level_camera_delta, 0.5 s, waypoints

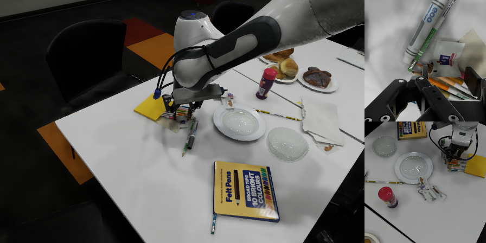R 45 569 599, 0 100 0, -97 0 -26, 53. Camera 591, 6 70 71, 100 -8 0

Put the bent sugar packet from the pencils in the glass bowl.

R500500497500500500461
